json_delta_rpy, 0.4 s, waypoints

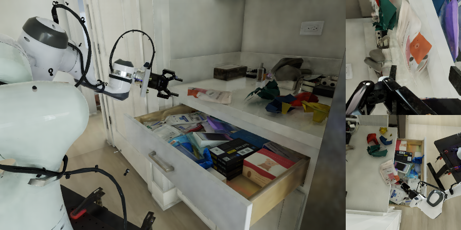R 772 89 50, 40 -88 -27, -7 27 -96, 75. Camera -122 -368 316, 81 45 -38, 48 -88 -3

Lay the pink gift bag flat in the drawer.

{"arm": {"position": {"x": 1.7, "y": -8.0, "z": -17.8}, "rotation": {"roll": -7.5, "pitch": -0.4, "yaw": -1.7}}}
